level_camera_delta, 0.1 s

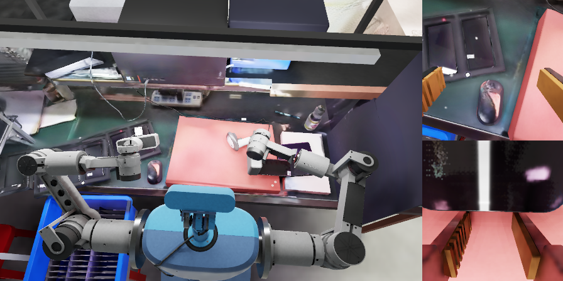R 180 1084 456, -2 100 0, -3 0 -100, 30. L -273 904 494, -11 83 55, 98 0 19, 67. Camera 1151, 0 88 48, 100 0 0

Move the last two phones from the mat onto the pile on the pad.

R514501499500499498499 L500500500500500500501
